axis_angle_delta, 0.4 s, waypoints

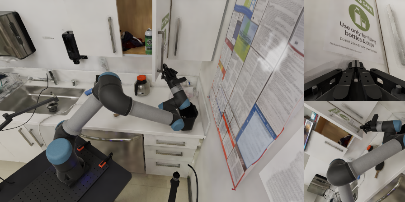R 720 -200 497, 35 74 58, 91 -42 -1, 1. Camera -129 -649 1001, 64 42 -64, 54 -84 0

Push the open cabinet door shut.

position: -1.1 3.3 0.3; rotation: -0.10 -0.05 -0.99 4.0; gripper: 0.0
